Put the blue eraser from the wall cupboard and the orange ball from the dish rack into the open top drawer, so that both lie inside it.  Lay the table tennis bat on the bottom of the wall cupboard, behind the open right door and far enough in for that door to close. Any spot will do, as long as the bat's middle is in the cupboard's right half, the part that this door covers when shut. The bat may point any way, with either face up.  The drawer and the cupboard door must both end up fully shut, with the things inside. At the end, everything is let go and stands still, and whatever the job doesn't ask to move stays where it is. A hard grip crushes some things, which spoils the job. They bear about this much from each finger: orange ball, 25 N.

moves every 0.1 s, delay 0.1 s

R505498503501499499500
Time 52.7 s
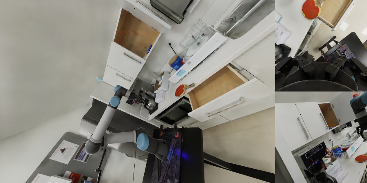C510 R420563446501600499513499401085

R521490513504498496500
R544480527508495492500
R567469541513492488500
R586460551515489484500
R601451557517487480500
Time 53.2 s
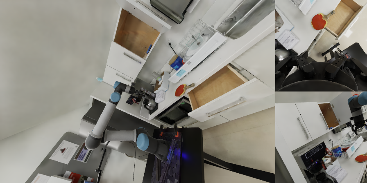C510 R440553460514598514523511403085

R611445561517484477500
R616442560517482474500
R616441558516482472500
R611442553514482470500
R602446547512482470500
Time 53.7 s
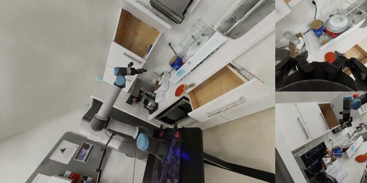C510 R491526488543577547554520418085

R590453539509483470500
R576462531507486473500
R560471524505489477500
R543480517504491483500
R526489510502494489500
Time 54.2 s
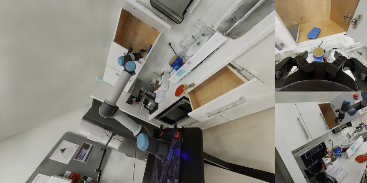C510 R523508504556550566575503434085

R511497504501497495500
R503501500
R501503500
R501503500
R501502500
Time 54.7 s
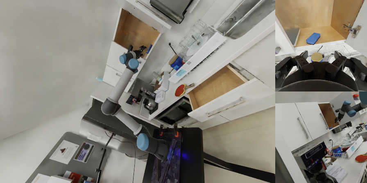C510 R526507505557547568577500436085

R500502500
R500502500
R500502500
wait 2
R502501502499501501500
R509500509499502502500
R517500519498505504500
R524499529497507505500
R527500537496508506500
R526502543496509507500
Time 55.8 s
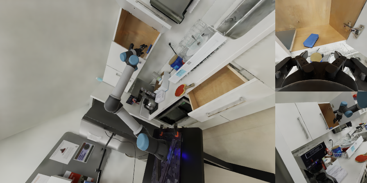C510 R533507514559552561571502430085

R523505547496510507500
R517506548495511506500
R512507546495510504500
R506508542495509504500
R502509536496508503500
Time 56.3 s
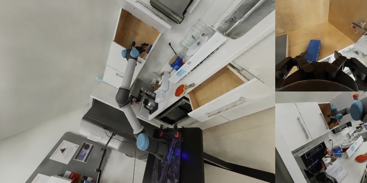C510 R540509532562561549561502421085

R499508528497507502500
R498505518498504501500
R498502508
R499500503
hold
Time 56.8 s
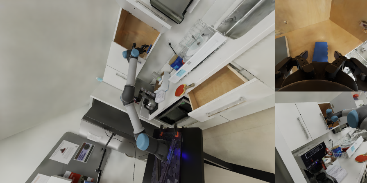C510 R540512542564565542555500416085

hold
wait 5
R500502500
R500504500
R500505500
R500502500
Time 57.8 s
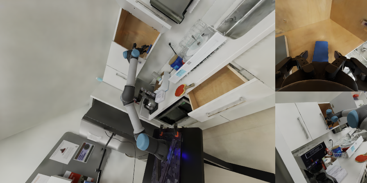C510 R540514542564565542555500416085

R500500500
R500500500
R500501500
R500502500
hold
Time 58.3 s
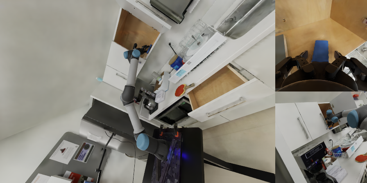C510 R540515542564565542555500416085

R499501500
R499500500
R500501500
hold
R500500499
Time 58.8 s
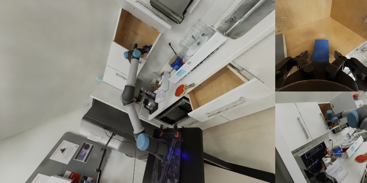C510 R540516542564565542555500416085

R500501499
R500501499
R500499499
hold
R499498499
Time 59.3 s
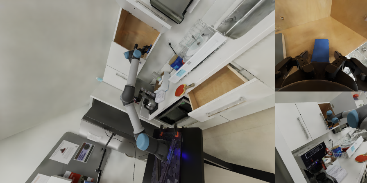C510 R540517543564565542555500416085

R499497499
R499497499
R500497499
R500498500
hold
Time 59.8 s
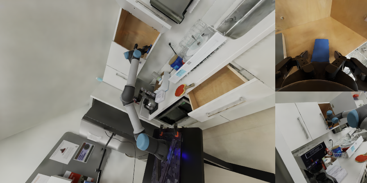C510 R540517542564565542555500416085

hold
hold
hold
R500500500500500500460
R500500500500500500460
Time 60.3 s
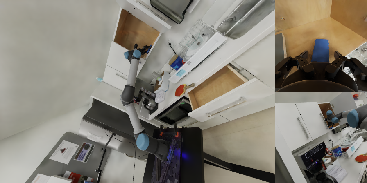C510 R540517542564564542555500416084

R500500500500500500460
R500500500500500500460
R500500500500500500460
R500500500500500500460
R500500500500500500460
